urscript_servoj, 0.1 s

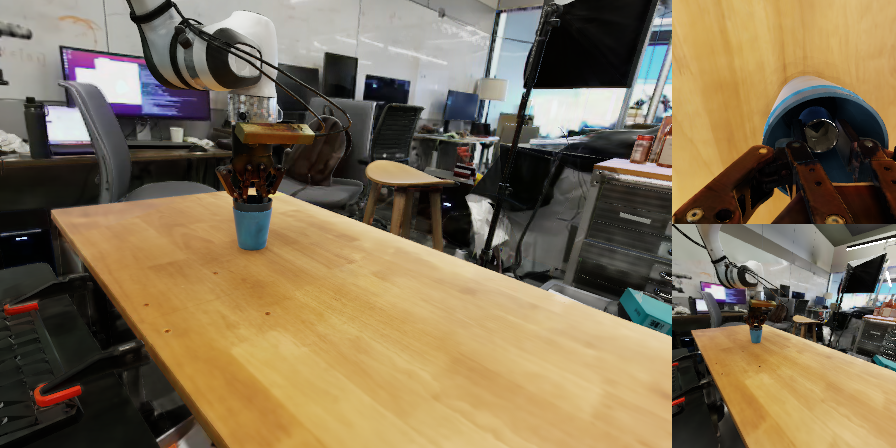R joints 3 16 11 -133 -5 149 -65, 510 125 77, 0 0 -100, -99 13 0, 28. Camera 128 -515 298, 66 68 -31, 73 -67 8
servoj([0.0454, 0.2754, 0.1880, -2.3144, -0.0955, 2.5963, -1.1303])
rq_move(175)

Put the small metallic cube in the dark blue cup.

servoj([0.0437, 0.2872, 0.1892, -2.3046, -0.0919, 2.5868, -1.1345])
rq_move(131)
